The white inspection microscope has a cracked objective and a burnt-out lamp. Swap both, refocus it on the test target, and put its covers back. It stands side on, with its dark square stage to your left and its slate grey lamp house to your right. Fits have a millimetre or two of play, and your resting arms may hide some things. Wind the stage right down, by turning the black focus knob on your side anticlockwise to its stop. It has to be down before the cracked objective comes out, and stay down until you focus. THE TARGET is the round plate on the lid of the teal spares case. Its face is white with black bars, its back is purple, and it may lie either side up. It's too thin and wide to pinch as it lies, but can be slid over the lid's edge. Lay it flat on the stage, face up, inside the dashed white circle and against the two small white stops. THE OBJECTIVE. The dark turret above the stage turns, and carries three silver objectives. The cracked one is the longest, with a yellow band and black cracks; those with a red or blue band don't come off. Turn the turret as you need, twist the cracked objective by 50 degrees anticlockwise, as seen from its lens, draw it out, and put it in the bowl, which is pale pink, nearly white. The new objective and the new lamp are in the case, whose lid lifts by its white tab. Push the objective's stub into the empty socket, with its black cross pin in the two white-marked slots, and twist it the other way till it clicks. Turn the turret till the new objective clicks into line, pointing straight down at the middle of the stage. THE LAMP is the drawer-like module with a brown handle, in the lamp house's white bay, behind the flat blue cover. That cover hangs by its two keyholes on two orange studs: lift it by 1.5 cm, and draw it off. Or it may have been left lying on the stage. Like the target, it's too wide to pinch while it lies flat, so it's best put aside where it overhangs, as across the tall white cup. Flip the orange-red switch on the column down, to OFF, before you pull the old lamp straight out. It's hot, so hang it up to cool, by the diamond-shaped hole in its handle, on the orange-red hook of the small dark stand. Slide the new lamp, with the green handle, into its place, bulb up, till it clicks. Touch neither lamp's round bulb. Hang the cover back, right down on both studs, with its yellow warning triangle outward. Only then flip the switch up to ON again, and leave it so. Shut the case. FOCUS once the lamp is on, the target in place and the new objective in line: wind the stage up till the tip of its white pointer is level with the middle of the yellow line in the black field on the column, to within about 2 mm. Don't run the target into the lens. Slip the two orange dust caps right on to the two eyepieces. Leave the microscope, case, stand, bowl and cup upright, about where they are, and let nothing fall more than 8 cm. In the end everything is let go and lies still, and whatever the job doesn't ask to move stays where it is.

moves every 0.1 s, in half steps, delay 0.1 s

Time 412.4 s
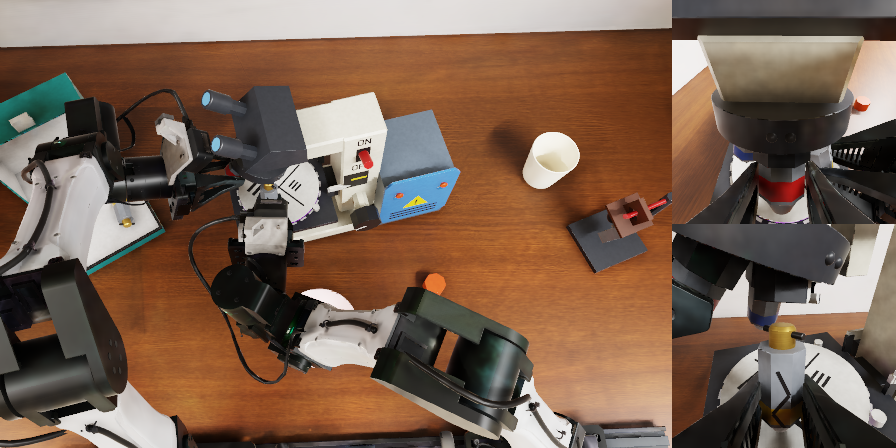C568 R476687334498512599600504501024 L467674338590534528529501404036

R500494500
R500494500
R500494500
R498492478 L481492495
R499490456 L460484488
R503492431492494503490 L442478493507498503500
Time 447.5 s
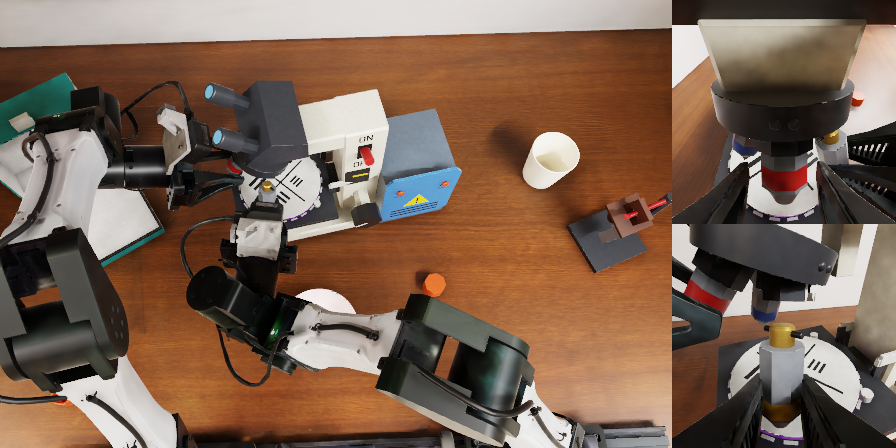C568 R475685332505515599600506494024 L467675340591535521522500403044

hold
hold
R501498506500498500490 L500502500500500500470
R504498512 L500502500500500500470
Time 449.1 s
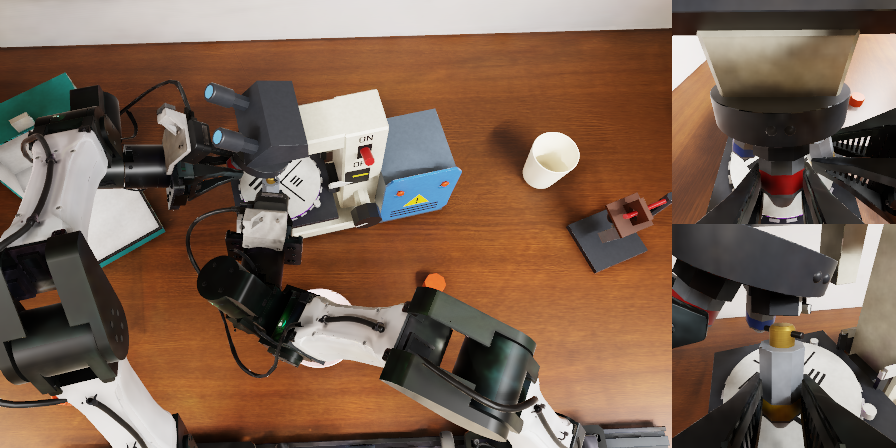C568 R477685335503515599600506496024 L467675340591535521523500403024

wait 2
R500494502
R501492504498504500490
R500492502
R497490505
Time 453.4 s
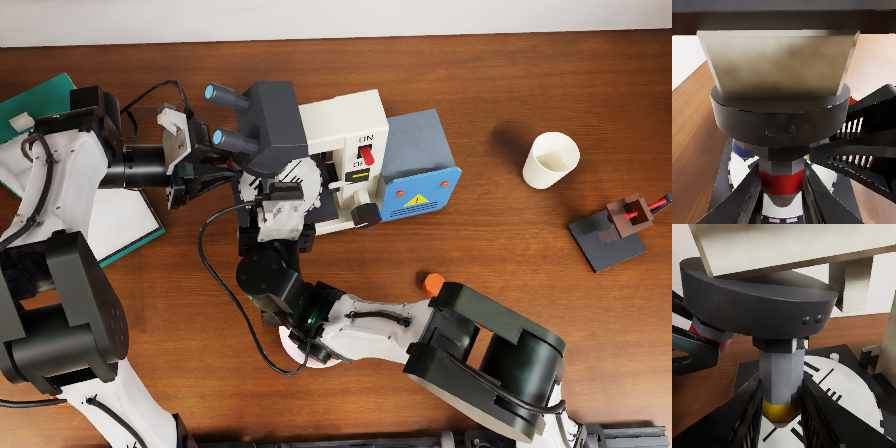C568 R476681336482512598597517516024 L467675340591535521523500403024

R500494498498478502490
R500494500498484500490
R502494500500486500490
R502492500500486500490
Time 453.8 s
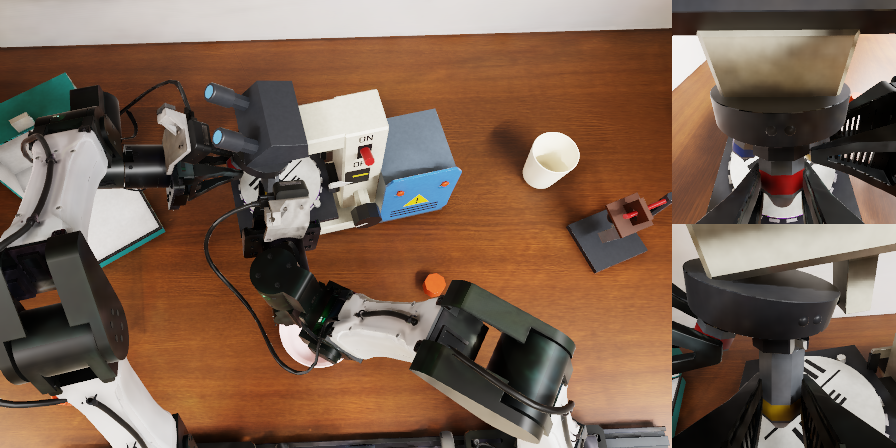C568 R476681336476512596596518521024 L467675340591535521523500403024

R502494500500488500490
R502494500500488502490
R502494500500488502490
R502494500500488502490
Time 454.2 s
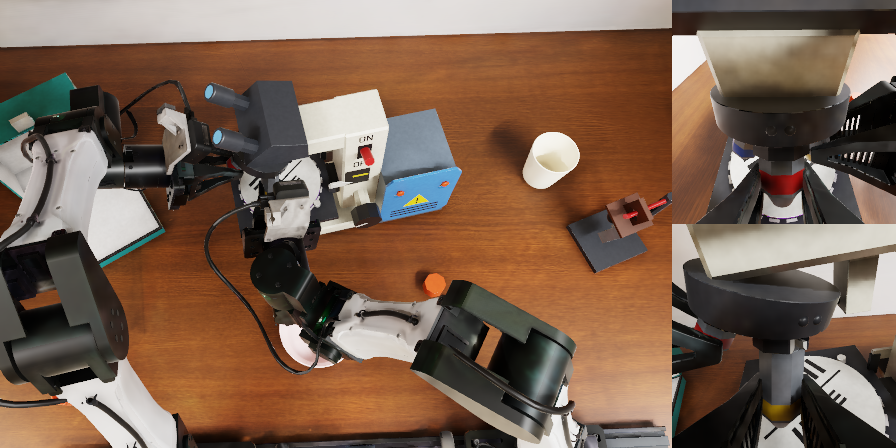C568 R476681336475512596596518522024 L467675340591535521523500403024

R500494500500490500490
R500494500500494500490
R500494500
R500494500
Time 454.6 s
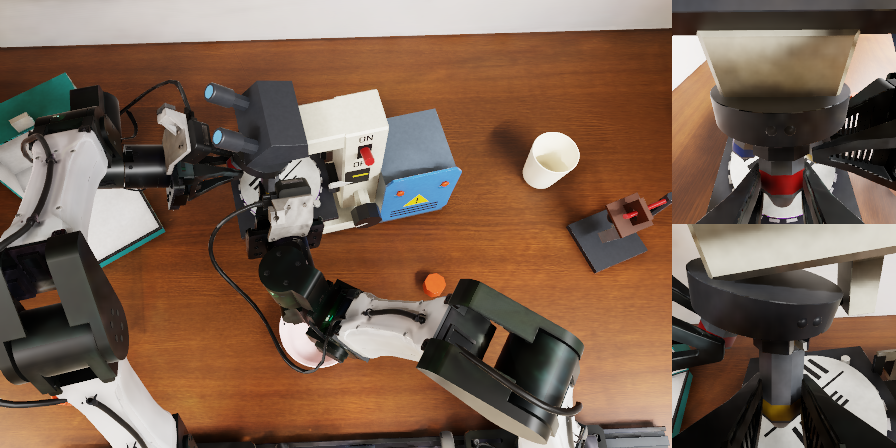C568 R476681336471513595595518527024 L467675340591535521523500403024

R500494500
R500494500
R500496500
R500496500
R500496500
R500496500
R500496500
R500496500503488504490
R502496500503478508490
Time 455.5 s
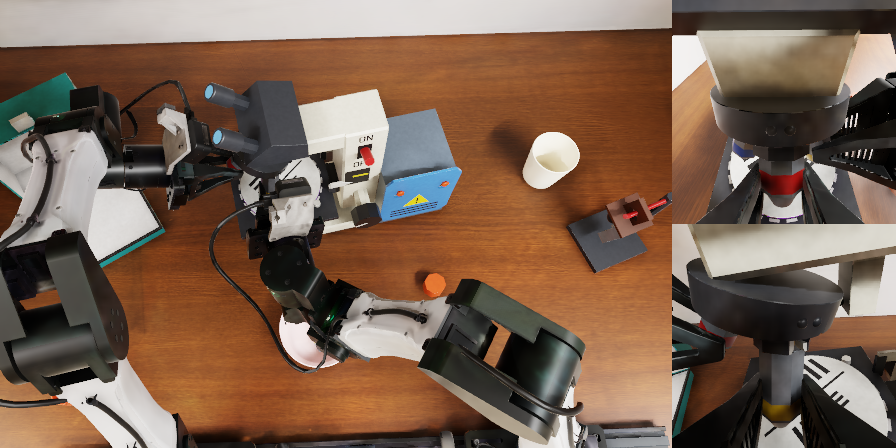C568 R476681336470513594594519528024 L467675340591535521523500403024

R500498498504468510490
R500500498504466512490
R500500498504466512490
R500502498502464512490
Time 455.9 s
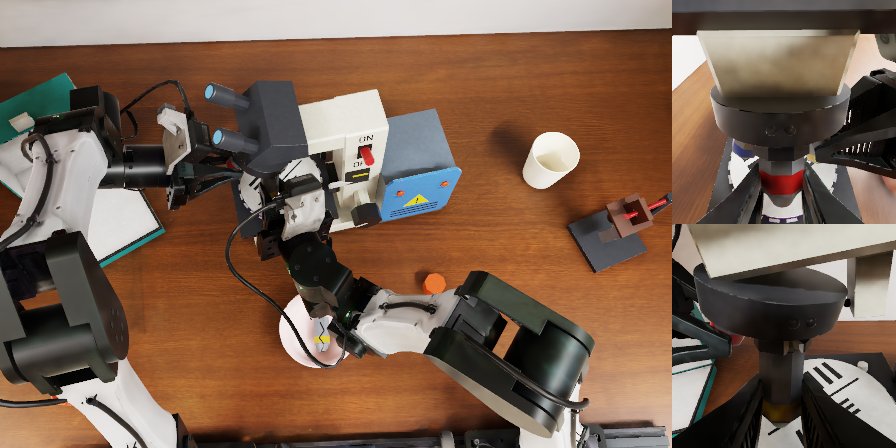C568 R476681336453508588587523544024 L467675340591535521523500403024

R499502496502464512490
R499502496502464514490
R497502496500464514490
R498502498500466514490
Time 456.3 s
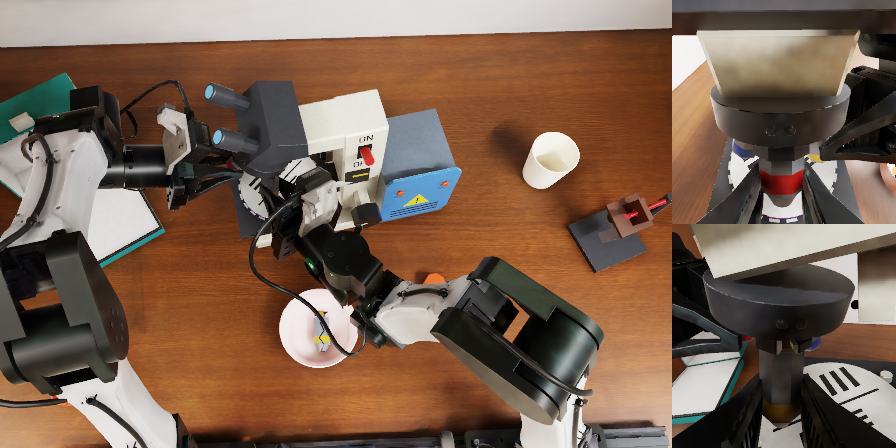C568 R476681336436504576574527561024 L467675340591535521523500403024

R496504499501466516490
R496502501503466518490
R498504498500476514490
R498504498498484511490
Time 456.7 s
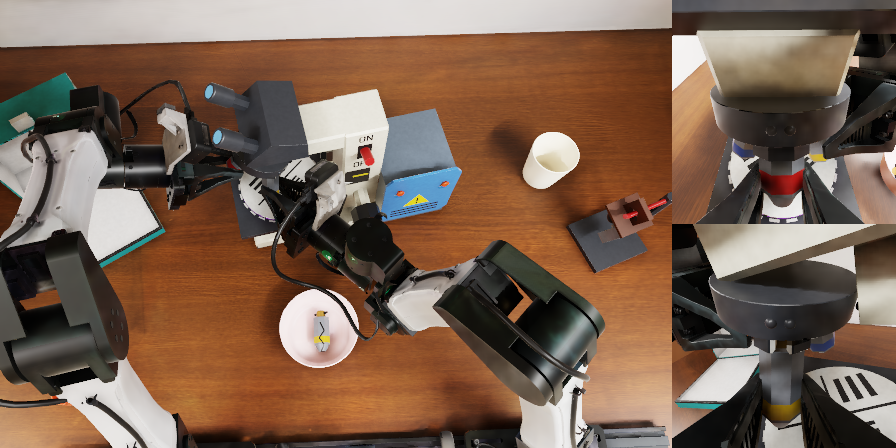C568 R476681336423500564561530573024 L467675340591535521523500403024

R498508500497498507490
R498514498497508505490
R498516498496510503490
R497516496496508503490
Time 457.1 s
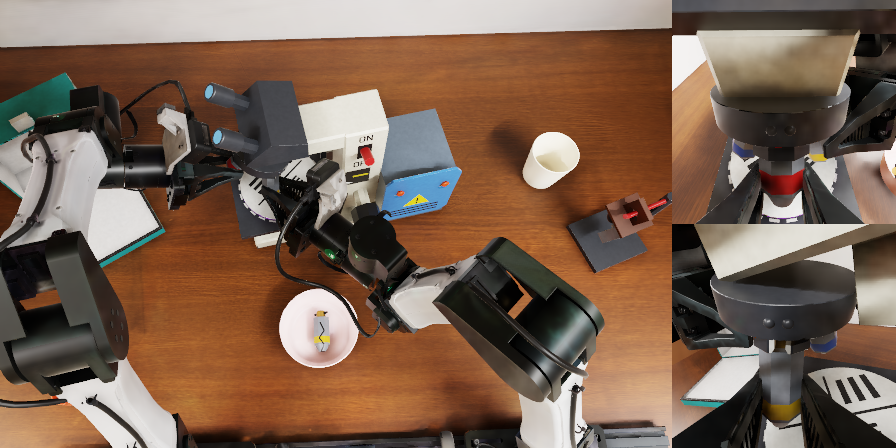C568 R476681336422499563560530574024 L467675340591535521523500403024

R497516496497506505490
R497516496497504505490
R497516496497504505490
R497516496497504505490
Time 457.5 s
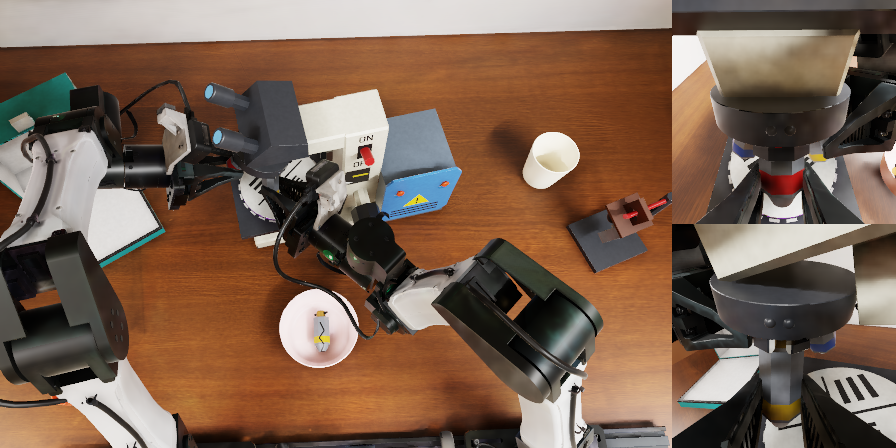C568 R476681336423499564561530574024 L467675340591535521523500403024

R497516496497504505490
R497516496494502503490
R497516496494502503490
R497516496494502503490
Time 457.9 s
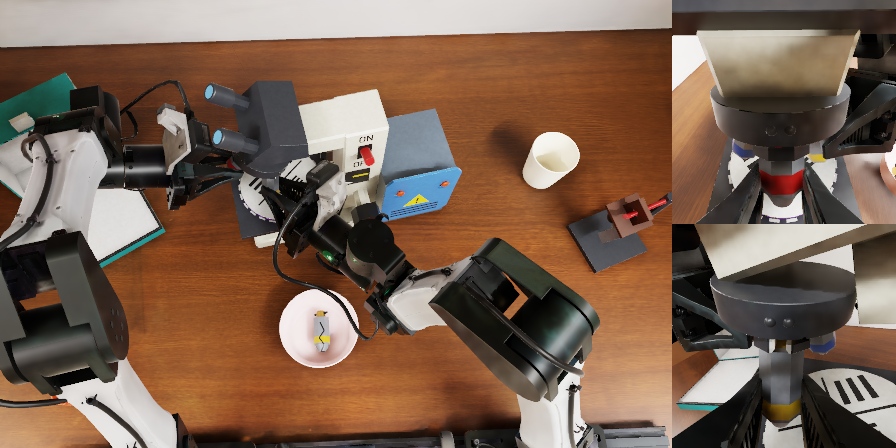C568 R476681336423498564561530573024 L467675340591535521523500403024

R497516496494502503490
R497516496
R498516498
R498516498
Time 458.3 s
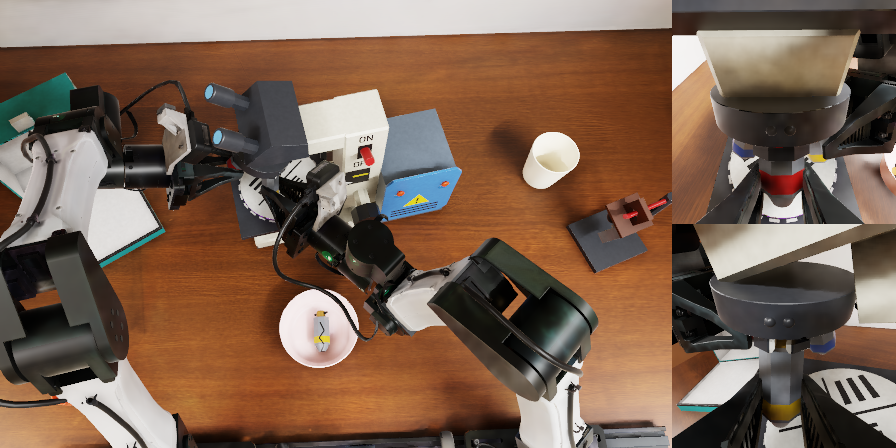C568 R476681336424497565561531573024 L467675340591535521522500403024

R498516498496502501519
R498516498496502501519
R497528496491500495512
R493556493486498486500
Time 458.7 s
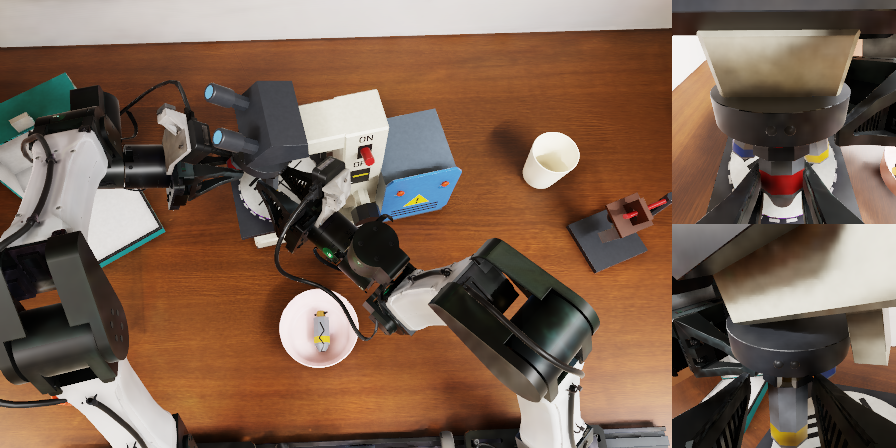C568 R477675336426490566560532573041 L467675340591535521523500403024

R493550493488496488500
R495538493492496491500
R509532482494498491500
R524526472496498490500
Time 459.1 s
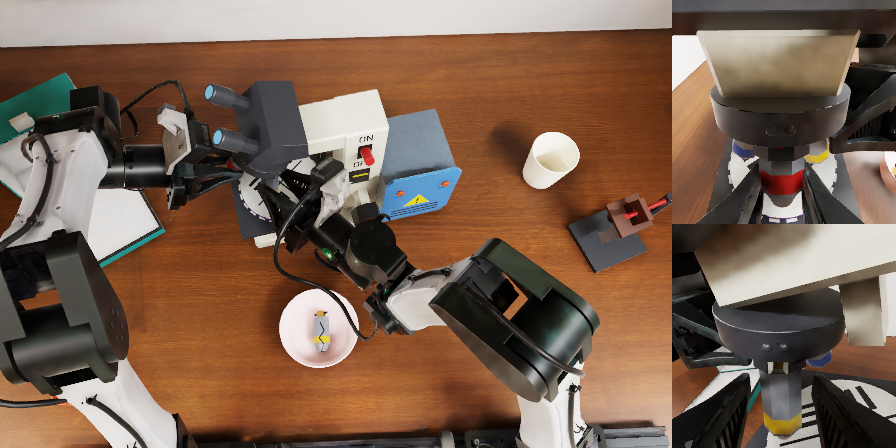C568 R477678337426494566561533572041 L467675340591535521523500403024

R537520464497500492500
R542496461501500496500
R547486464505506493500
R551492467504510485500
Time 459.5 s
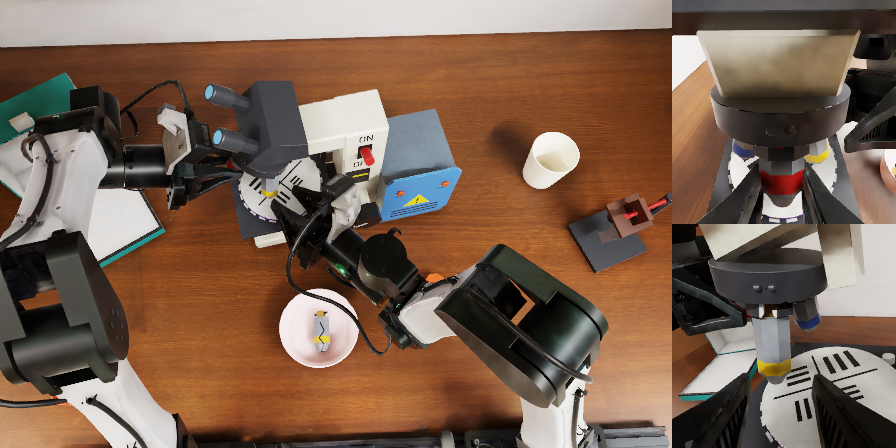C568 R482683332426500567563533570041 L467675340591535521523500403024

R559512474500518474500 L500500498504490501490
R561522476498522466500 L501500496508480501490
R561520476500526464500 L501502494506474501490
R563514477502526461500 L501502494507472503490
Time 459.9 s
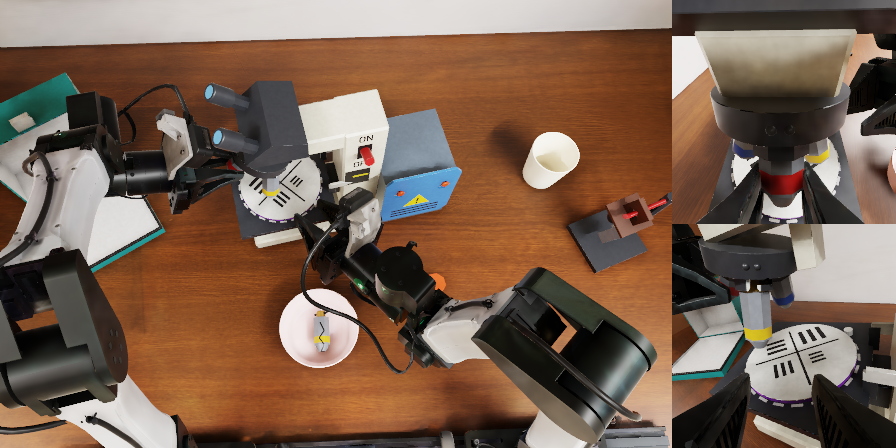C568 R491686328432513572573526563041 L467675340589534529530503405024

R564506479504528461500 L501502494507472503490
R564500481506528461500 L501502494505472505490
R560498484506530461500 L501502496505470505490
R561500486503530459500 L501502496505470505490
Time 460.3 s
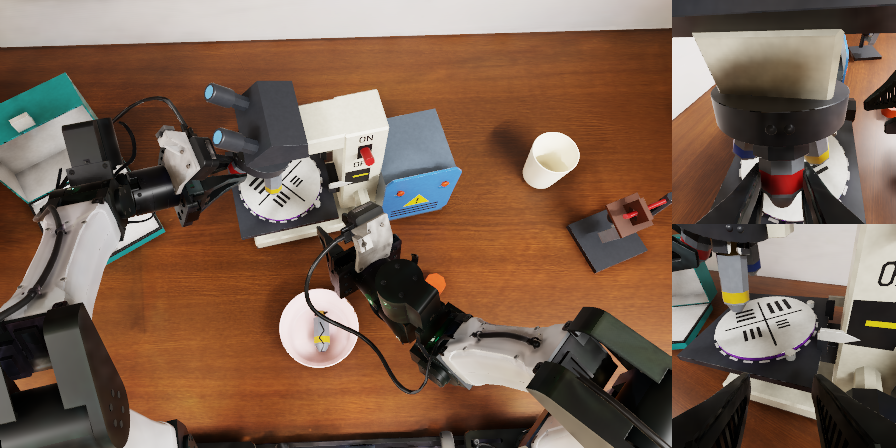C568 R499689324446528580584511553041 L467675339584532544544509411024

R557504491504532461500 L501504496505468505490
R550502498504532463500 L501504496507468505490
R543504505504532463500 L503504495507466505490
R536498510506530465500 L502504498505466505490
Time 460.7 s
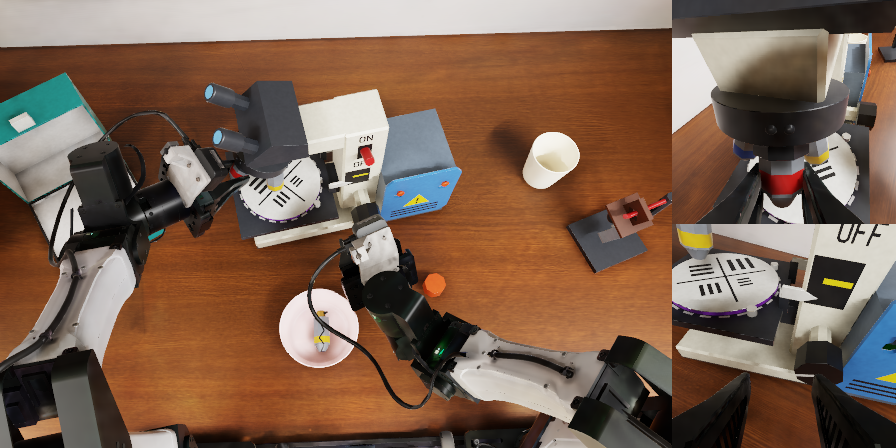C568 R508694321467543584591490540041 L468675338575530559558515420024

R529496514509526468500 L502504498505470505490
R524504510507522470500 L502504498505474505490
R522512509504518473500 L502504500503476504490
R515508506503514479500 L500502500503482504490
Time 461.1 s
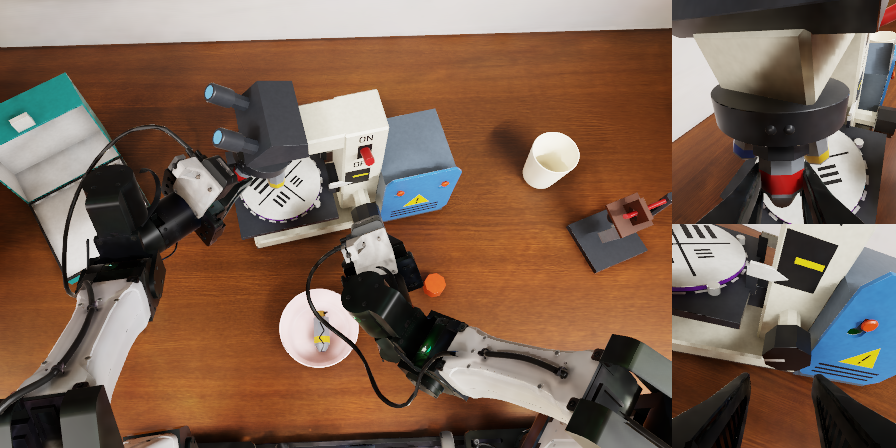C568 R513696322485546588592474529041 L469675337565529570568519429024

R507498505504508489500 L500504500505478503490
R499494504505504495500 L502504500507472503490
R496496503 L504504497507468503490
R494498503 L502504500507468505490
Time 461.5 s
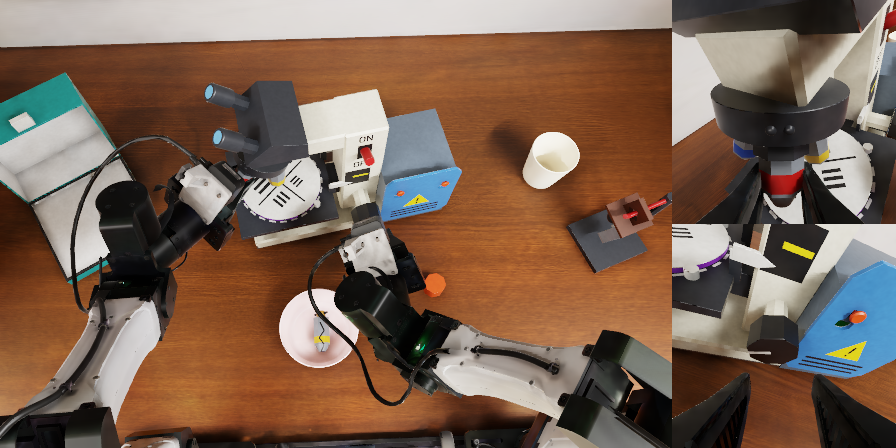C568 R515697322492546588591468525041 L469675337557527578575522438024

R492498501 L502504500509466505490
R494496501 L502504500509466505490
R494494501 L502504500509466505490
R498498502 L502504500509466505490
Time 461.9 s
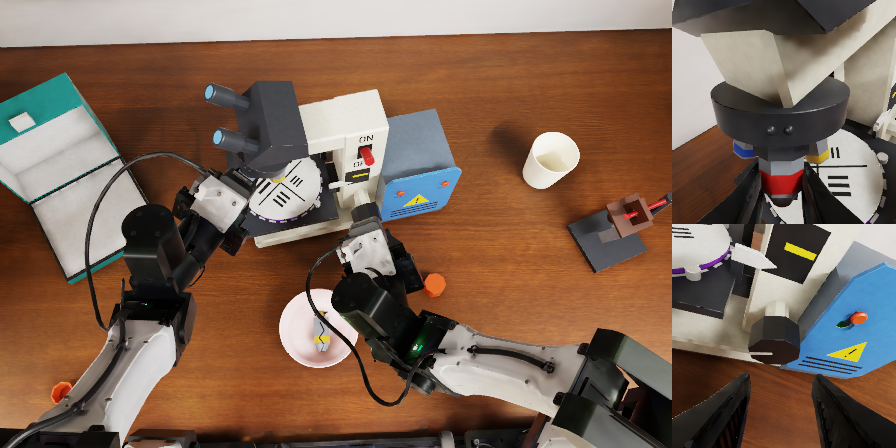C568 R514697322493546589591467524041 L470675336543523587583527452024

R498498500 L502504500509466505490
L502504502509466505490
L500504502507474505490
L498504502503484504490
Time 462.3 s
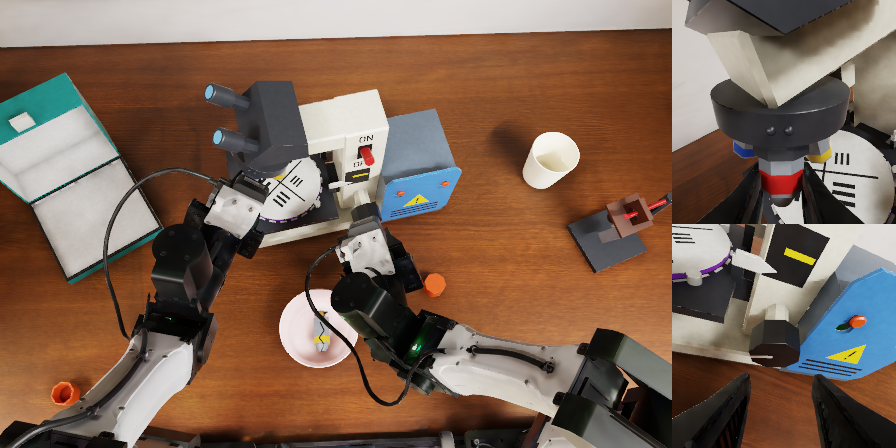C568 R514696322492545589591468524041 L471676336528519594590530467024

L498504502500492502490
hold
hold
hold
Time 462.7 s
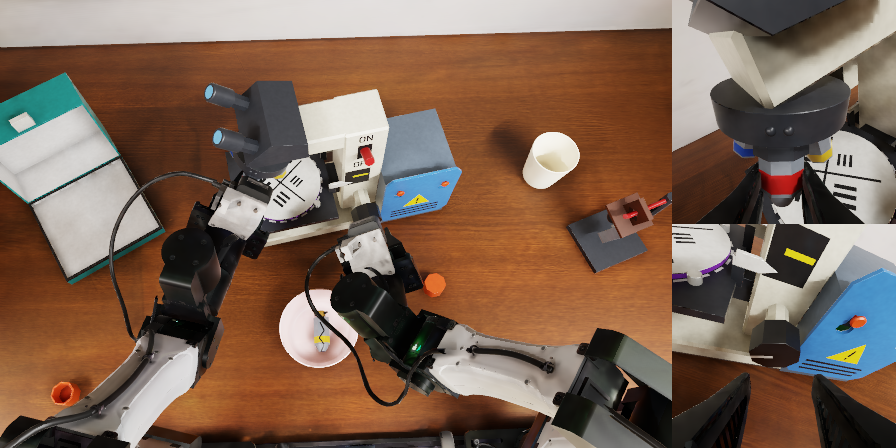C568 R514696322492545589591467524041 L471676336525519595590531471024

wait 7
R500500500500500500516 L498502502500496502519
R500500500500500500516 L498502502500496502519
R500500500500500500508 L496502503500496502512
L492504503
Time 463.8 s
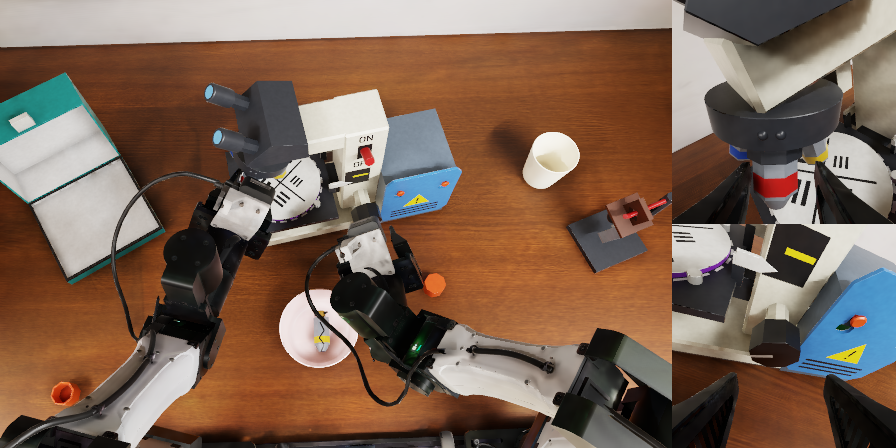C568 R514696322493545589591467524057 L472675336526518595590531470042

L492506503
L494506503
L491502481
L487494460
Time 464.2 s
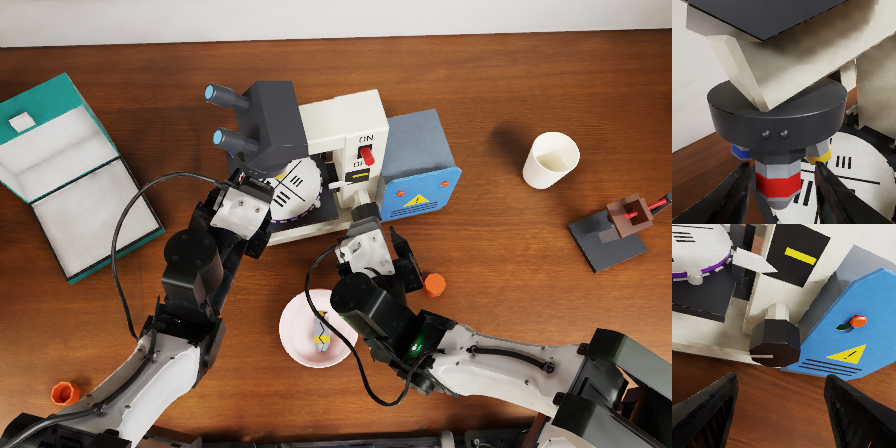C568 R514696322493545589591467524057 L471676336524518595591531471042

R496510513 L480488442
R494522525498502500500 L474484439502498498500
R493526532 L451486461495488493500
R495526533 L426490484488478486500
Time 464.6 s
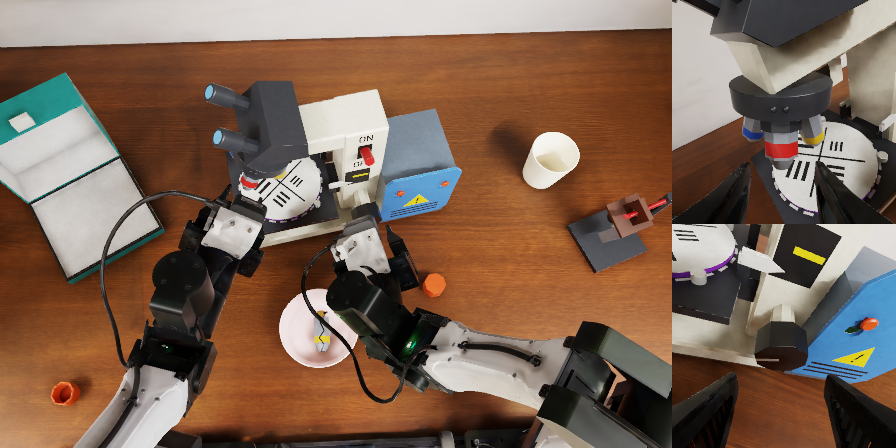C568 R513698324493545589591467524057 L468673328523519596591531472042

R498516525 L437492498490480486500
R498514523 L439476512493480481500
R498514523 L435464523492478477500
R500512522 L445460521494480479500
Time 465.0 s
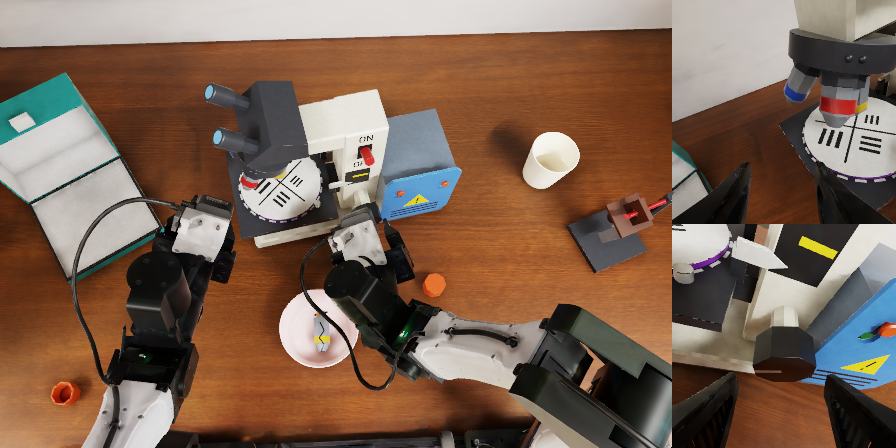C568 R512700328494545589591466523057 L456676327510528595595525482042

R500514522 L446458527492480479500
R500514524 L438466530486478478500
R497512521 L446468529491480481500
R500510512 L444464531493478481500
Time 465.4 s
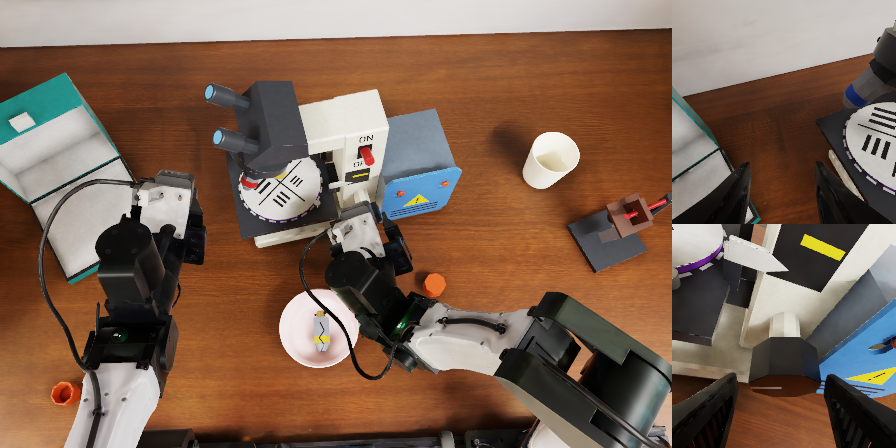C568 R512702331494545589591466523057 L445673331499536593598517494042

R499506508 L437470535487476480500
R501504508 L441470534489478482500
R501504508 L437466537491476483500
R501504506 L431468538487474484500
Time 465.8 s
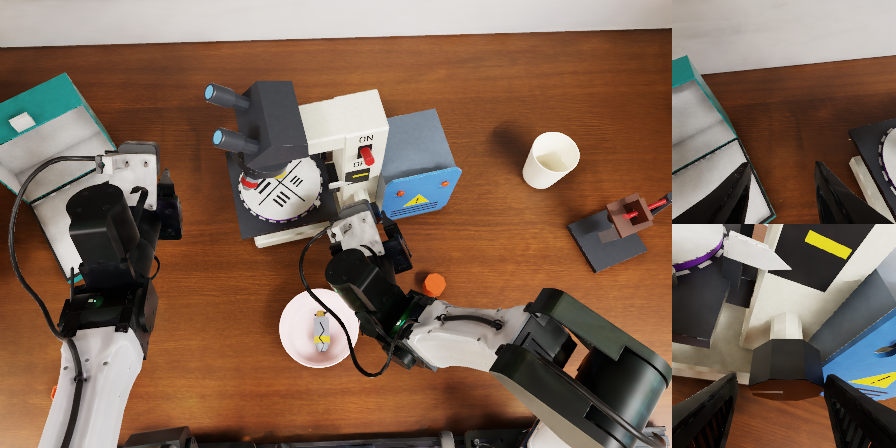C568 R512703331494545589591466524057 L436671336491545589599510505042

R501504504 L435470535490474486500
L431468536490474486500
L423472535488470486500
L425472535490472487500
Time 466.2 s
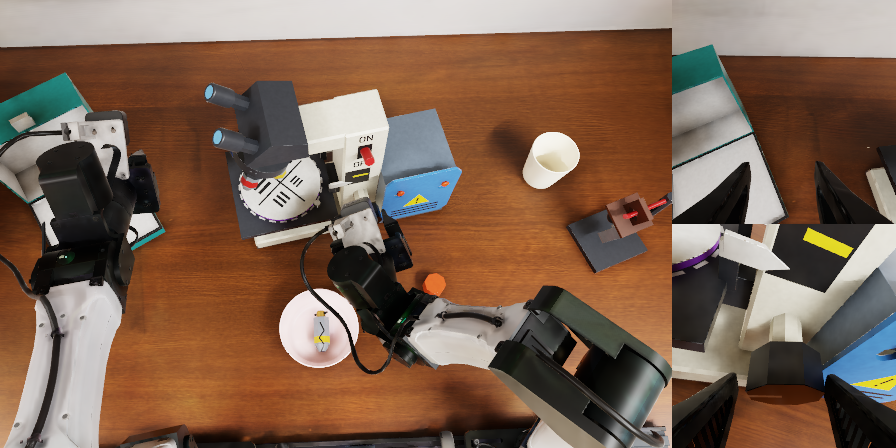C568 R512703332493546589591467524057 L427669341484555582599505516042

L422474533490470487500
L416476530486468488500
L420476529488470490500
L417476524488470490500
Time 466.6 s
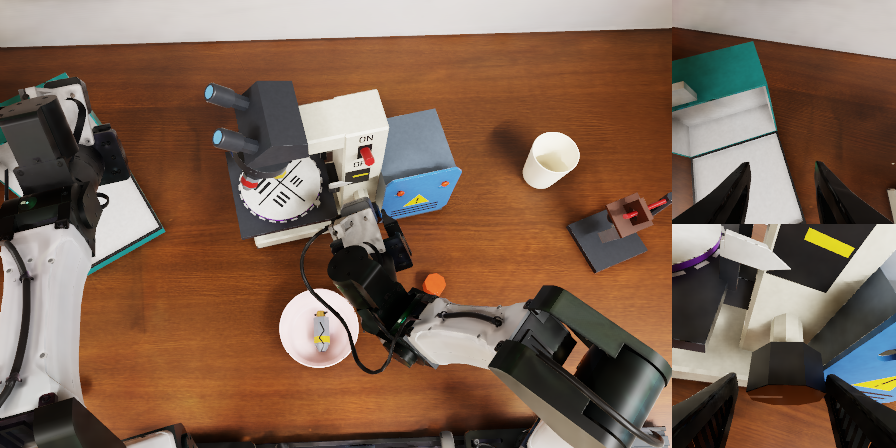C568 R512703332492546588591468525057 L415667347477565572596502529042

L418478520488470490500
L420478519490470491500
L441484512497476494500
L450486506497480494500
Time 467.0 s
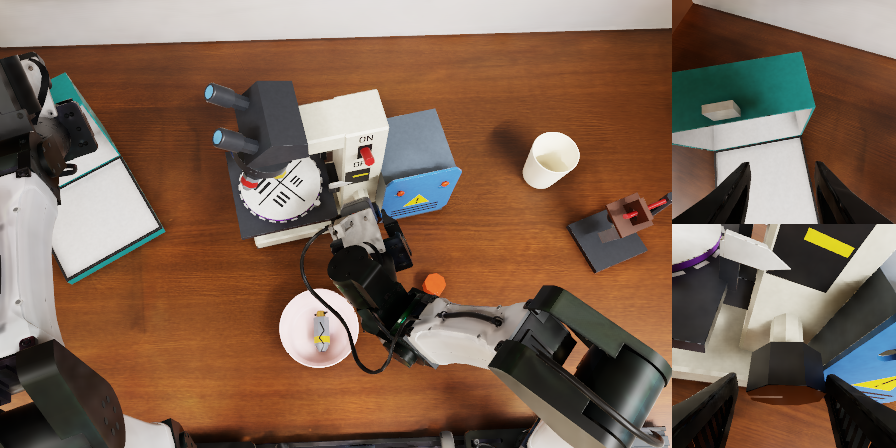C568 R512703332492546588591468525057 L404666350471572563591501541042

L453488500495482495500
L452486502495482495500
L456488501497482494500
L462490500497484496500
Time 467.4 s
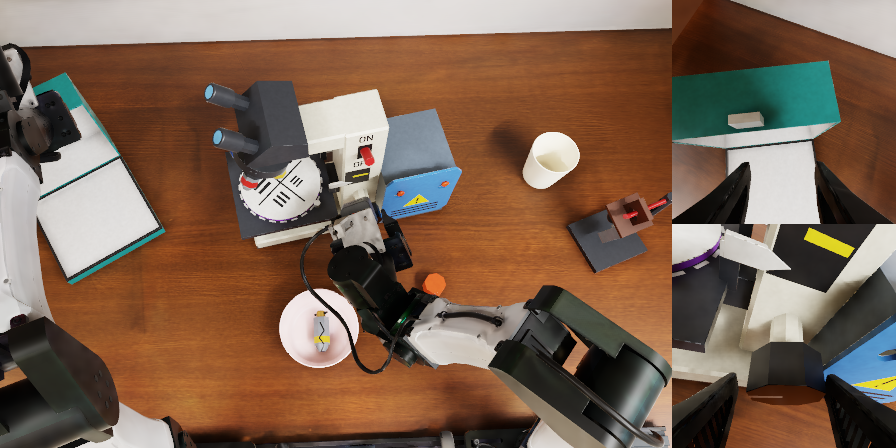C568 R512703332492546588591468525057 L399665351468575558588501547042

L465490500499486496500
L467490499497486496500
L467490497497486496500
L467492499497486496500
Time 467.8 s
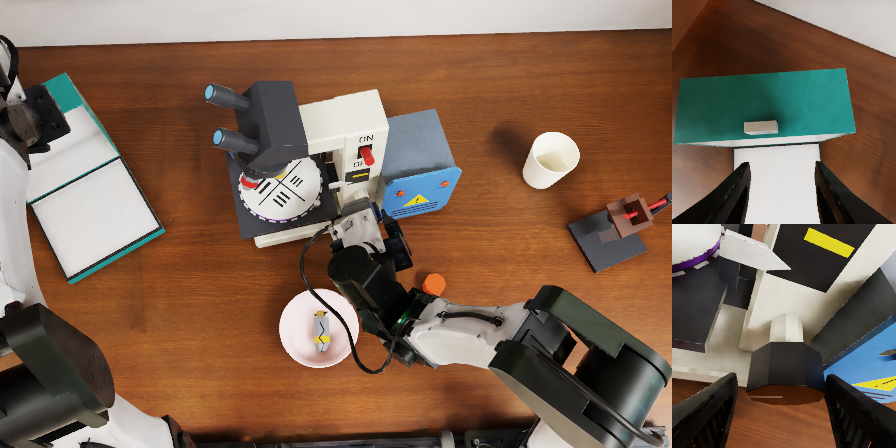C568 R512703332492546588591468525057 L395665351467577554586501551042

L473494498500488498500
L477494498502490498500
L483494495502492498500
L483494497502494498500
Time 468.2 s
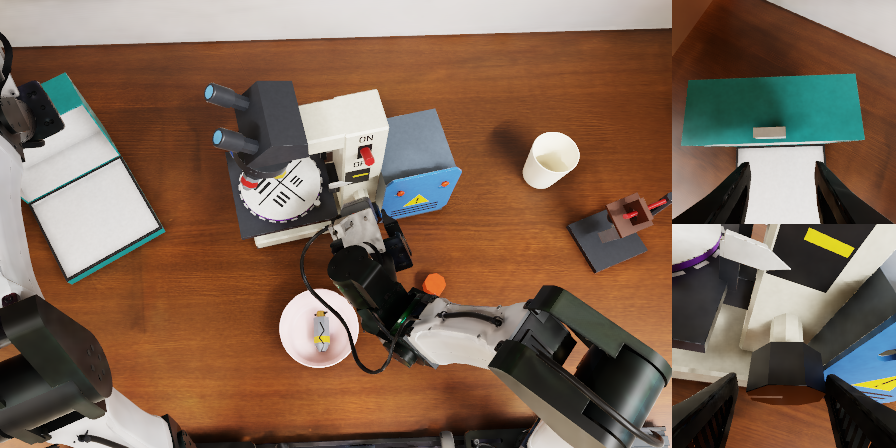C568 R512703332492546588591468525057 L393665352466578552585502553042

L485494496502494498500
L485494496502494498500
L489496498
L494498499
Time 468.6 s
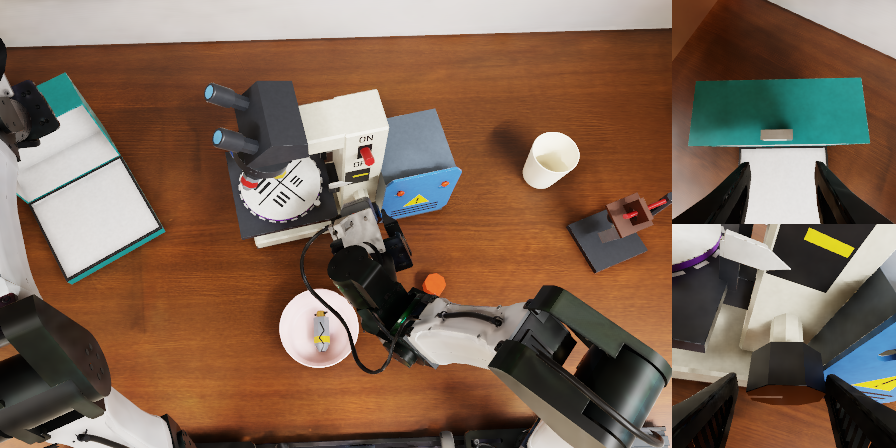C568 R512703332492546588591468525057 L392664351465578552584501554042

hold
hold
hold
hold
R502502500500500498477
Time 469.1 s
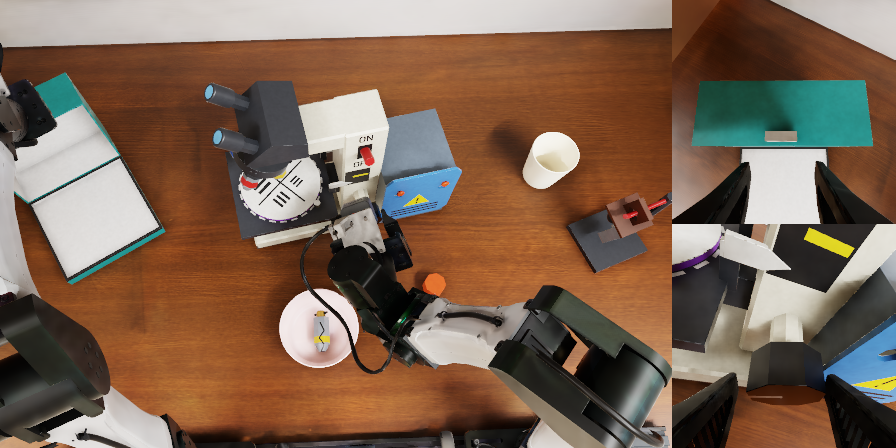C568 R512703332492546588591468525057 L391664351465578552583501555042

R500500500500500498477
R500502500500500498488
R496502499498498500492
R496502499498498500492
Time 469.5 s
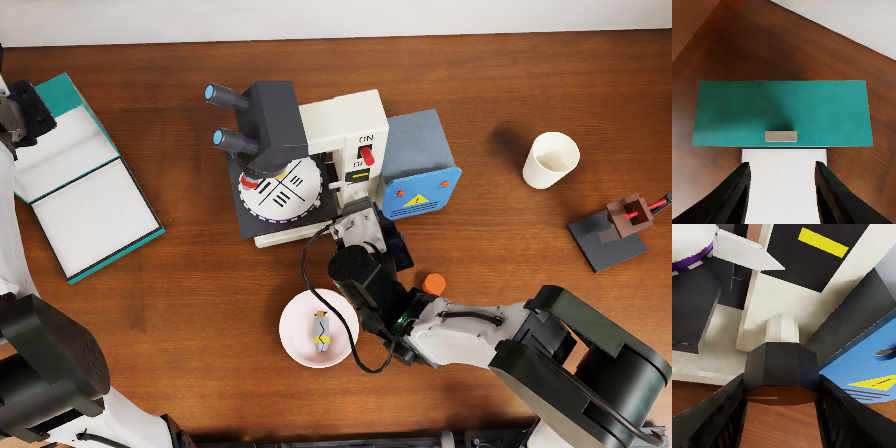C568 R512703332494546589592467523043 L391664351465578552583501555042

R496502499498498500492
R496502499 L493516509
R496502499 L486528516
R496502499 L485532519
R496502499496498513490 L486530516
R496502499493498521490 L490524514
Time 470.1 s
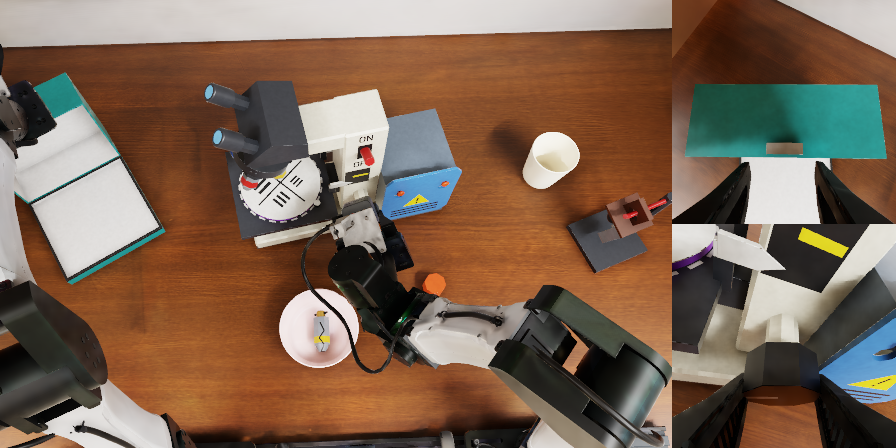C568 R512703332494546589592467523043 L389668353465578551583501556042

R498502498492498528490 L492522513
R498502498492498528490 L495518509
R498502498491498530490 L497518509
R498502498491498532490 L497518509
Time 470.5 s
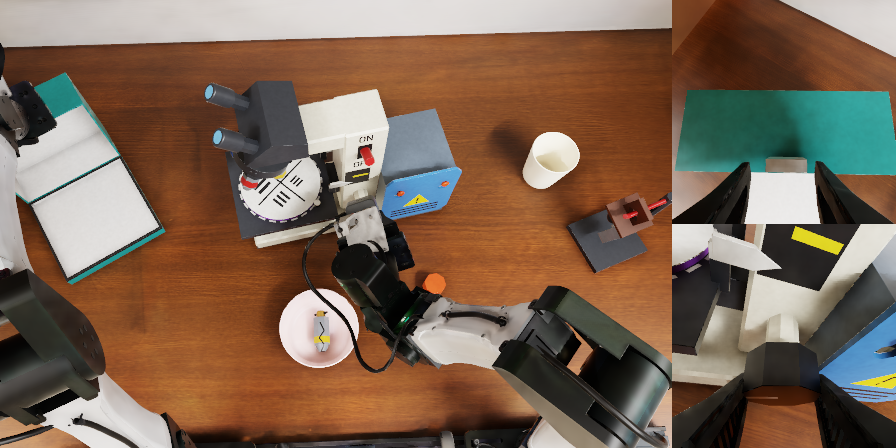C568 R512703332491547588593473524043 L388670355464578551582501557042

R496502499491498534490 L496520511
R495502497492498536490 L496522511
R497502496491500532490 L495520509
R495502497488498540490 L497512507
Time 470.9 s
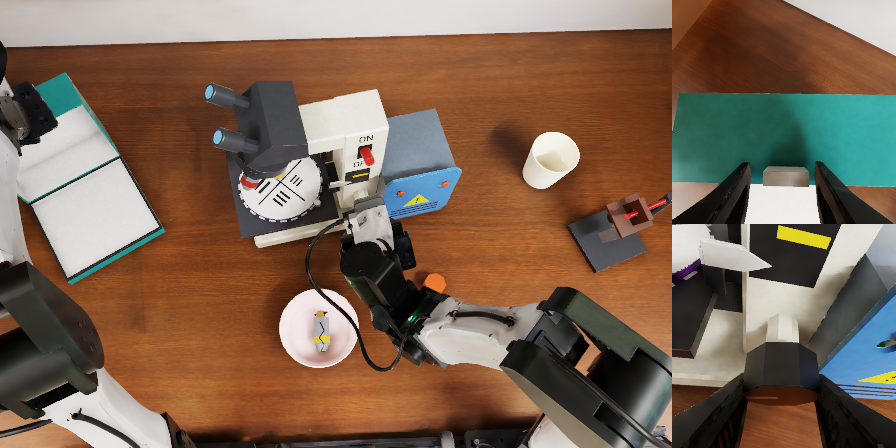C568 R512703332486548587596484524043 L387673356464578551582501557042

R495502497486498551490 L501506504
R495502497485498559490 L503504504
R495502497484498561490 L503504504
R495502497483498559490 L501504504
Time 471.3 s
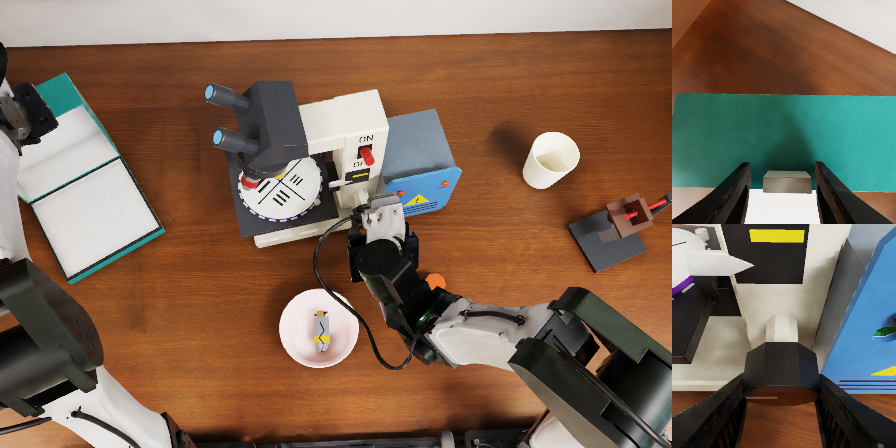C568 R512703332476547585597505524043 L386673357464578551582501557042

R495502497483498559490 L502506502
R493502497481498560490 L504508499
R493502497483498557490 L504508497
R493502497483498557490 L504510497
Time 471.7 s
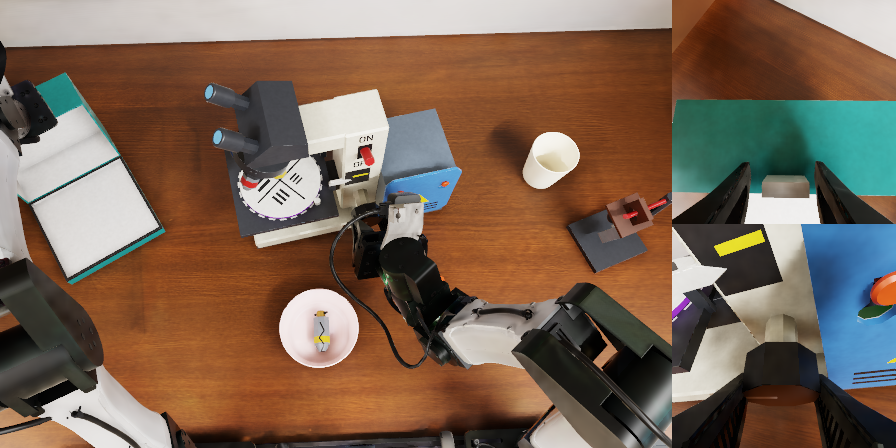C568 R512703332463544582591534523043 L386673357464577552583501556042

R493502497483498557490 L503510495
R493502497483498556490 L503508495
R493502497483498556490 L502506498
R493502497482498554490
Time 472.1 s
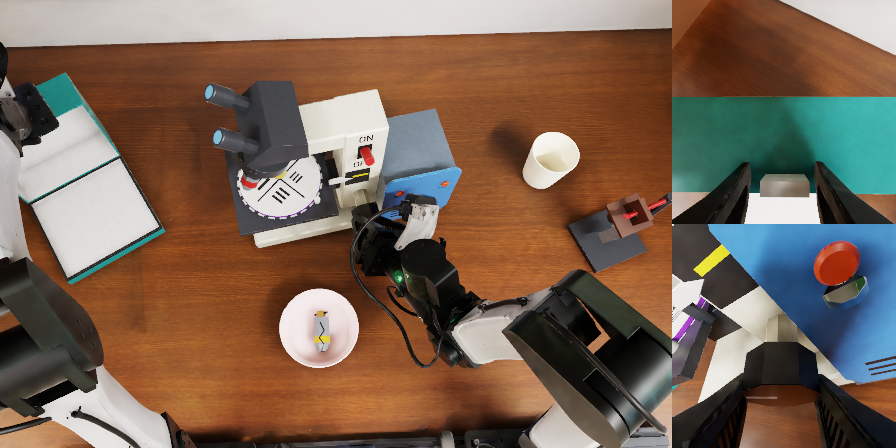C568 R512703332452537579578560519043 L386673357465578552583501556042

R493502497482496554490
R493502497486496537490
R493502497491496522490
R494500499494498511490
